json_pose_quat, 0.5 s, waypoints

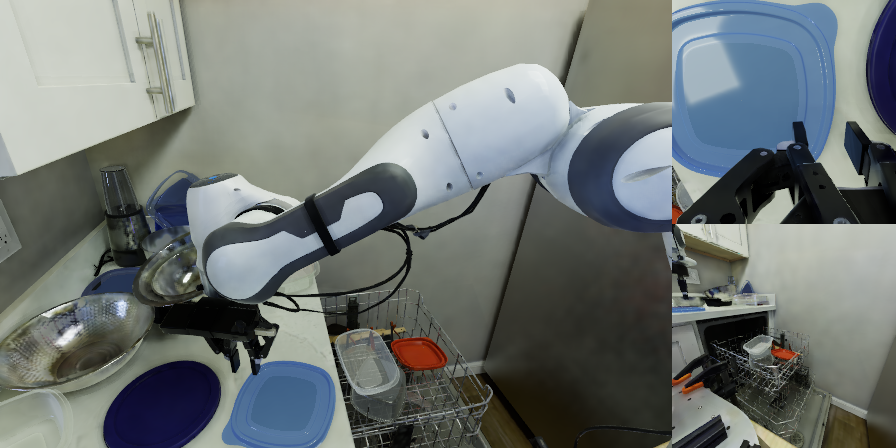R 373 553 72, -6 -4 -100, 43 90 -6, 33. Camera -81 528 551, 87 -27 -42, -29 -96 2
{"arm": {"position": [0.373, 0.553, 0.072], "rotation": [0.027, -0.222, -0.974, 0.026], "gripper": 0.033}}

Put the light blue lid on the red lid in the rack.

{"arm": {"position": [0.369, 0.569, 0.074], "rotation": [0.012, -0.239, -0.970, 0.044]}}
